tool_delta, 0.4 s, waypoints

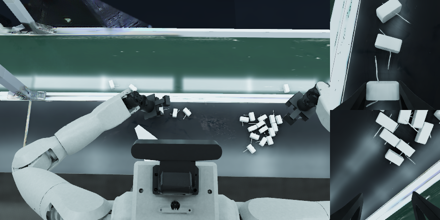R 540 1199 386, -3 100 -3, -67 0 74, 60. L -34 1284 423, 55 83 5, 11 -1 -99, 38. Camera 1327, -1 95 32, 100 1 0

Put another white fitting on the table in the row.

R500500500500500500501 L490498517500500501462
